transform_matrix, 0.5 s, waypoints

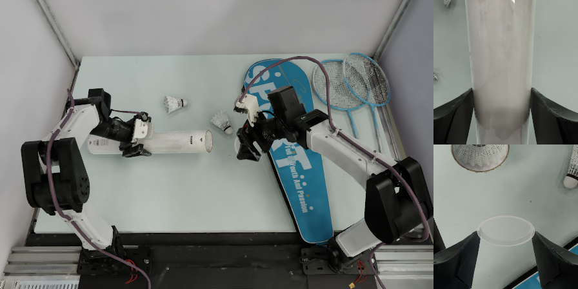R 286 -55 143, 21 74 -65, 89 -41 -18, 64. L 327 226 99, 10 -77 -63, -97 7 -23, 63. Camera -183 3 947, 51 2 -86, 0 -100 -2
right matrix: 0.397 0.895 0.206 0.286 0.540 -0.409 0.736 -0.055 0.742 -0.180 -0.645 0.143; gripper: 0.064
left matrix: -0.222 -0.970 0.098 0.327 -0.638 0.069 -0.767 0.226 0.737 -0.233 -0.635 0.099; gripper: 0.063

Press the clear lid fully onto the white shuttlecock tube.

right matrix: 0.072 0.990 0.120 0.294 0.285 -0.136 0.949 -0.027 0.956 -0.034 -0.292 0.181; gripper: 0.050
left matrix: -0.222 -0.970 0.097 0.327 -0.638 0.069 -0.767 0.226 0.737 -0.232 -0.635 0.099; gripper: 0.048
